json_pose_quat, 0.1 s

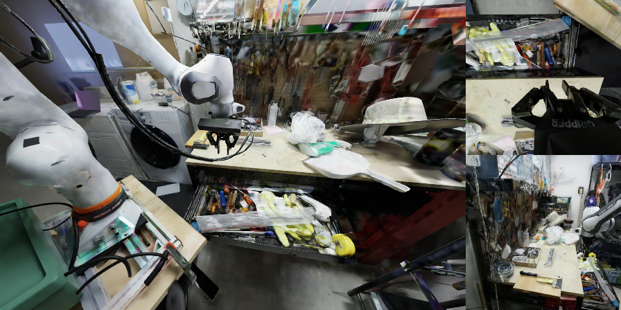R 403 -189 97, -3 1 -100, -43 90 2, 38. Camera 30 -523 442, 64 49 -59, 59 -81 -2
{"arm": {"position": [0.403, -0.189, 0.097], "rotation": [0.011, 0.221, -0.975, -0.008], "gripper": 0.038}}

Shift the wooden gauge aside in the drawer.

{"arm": {"position": [0.364, -0.246, 0.057], "rotation": [-0.003, 0.229, -0.973, 0.000]}}
